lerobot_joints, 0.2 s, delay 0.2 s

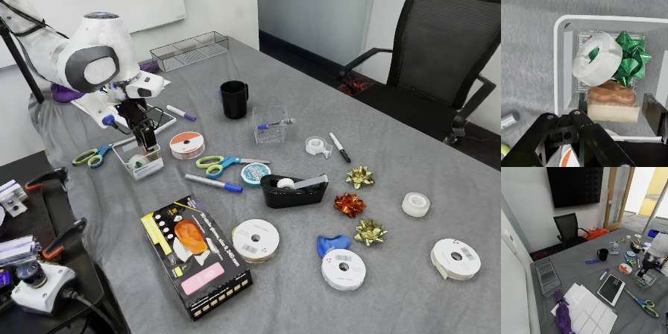R joints -20 17 19 -151 -23 165 17, 415 31 62, -1 0 -100, -5 100 0, 58. Camera 265 -724 608, 40 62 -67, 81 -58 -5
{"j1.pos": -19.8, "j2.pos": 16.8, "j3.pos": 19.3, "j4.pos": -150.7, "j5.pos": -22.8, "j6.pos": 165.5, "j7.pos": 16.6, "grip.pos": 66}

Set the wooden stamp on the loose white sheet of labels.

{"j1.pos": -19.9, "j2.pos": 17.7, "j3.pos": 18.4, "j4.pos": -150.8, "j5.pos": -25.0, "j6.pos": 167.2, "j7.pos": 17.3, "grip.pos": 67}
